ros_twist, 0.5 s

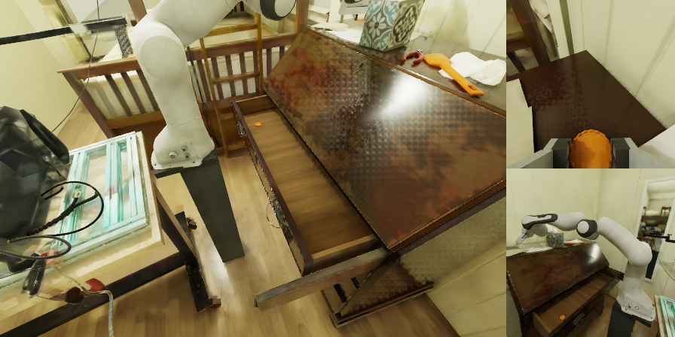R 834 289 551, 33 54 -77, 85 -53 0, 30. Camera 64 -644 772, 15 70 -70, 95 -30 -9

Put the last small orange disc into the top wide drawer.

twist: {linear: {x: -0.161, y: 0.002, z: 0.117}, angular: {x: -0.26, y: 0.35, z: -0.40}}
gripper: {position: 0.000}
